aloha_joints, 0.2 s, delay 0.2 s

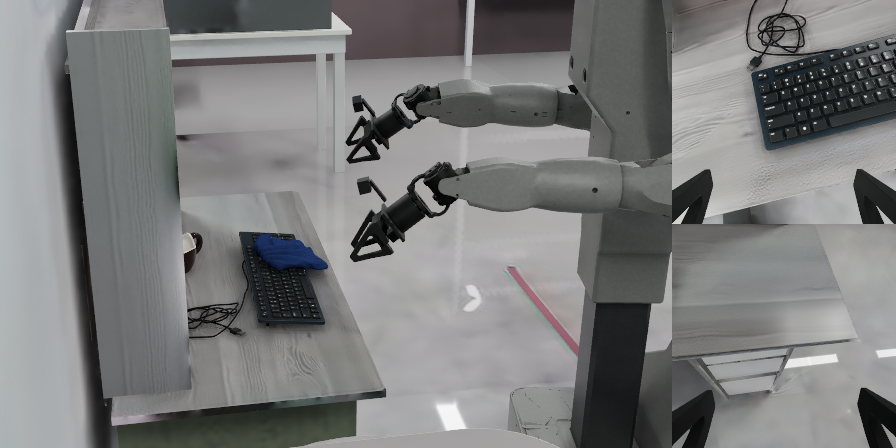R joints 5 -9 0 97 0 -39 0, 605 -292 162, 80 -7 -60, 2 -99 15, 89. L joints -6 10 -1 -97 0 39 1, 595 285 146, 78 7 -62, -4 -99 -16, 89. Torso joints -170. Base. Camera 613 1983 879, 1 -93 -37, -100 -1 0
[-0.105, 0.169, -0.019, -1.685, -0.005, 0.680, 0.010, 0.99, 0.086, -0.161, 0.000, 1.693, -0.003, -0.688, 0.008, 0.99, -0.170, 0.000, 0.000, 0.000]

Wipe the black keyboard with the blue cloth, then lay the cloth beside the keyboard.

[-0.105, 0.169, -0.019, -1.685, -0.005, 0.680, 0.010, 0.99, 0.086, -0.161, 0.000, 1.693, -0.003, -0.688, 0.008, 0.99, -0.170, 0.016, -0.011, -0.030]
